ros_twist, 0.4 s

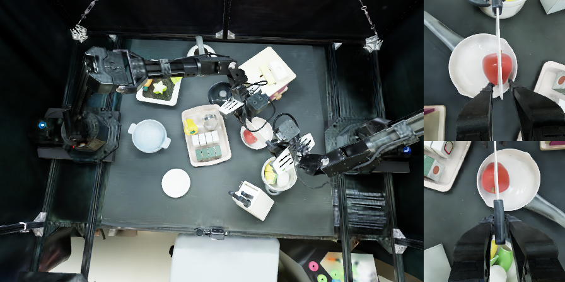R -34 -164 108, 38 43 -82, 65 -75 -9, 11. L 53 -83 87, -53 -36 -76, -66 74 11, 16. Camera -202 23 888, 23 1 -97, 4 -100 0

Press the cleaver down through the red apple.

right_twist: {linear: {x: 0.001, y: 0.000, z: -0.010}, angular: {x: -0.03, y: -0.02, z: 0.00}}
right_gripper: {position: 0.000}
left_twist: {linear: {x: 0.000, y: 0.000, z: 0.000}, angular: {x: 0.00, y: 0.00, z: 0.00}}
left_gripper: {position: 0.015}
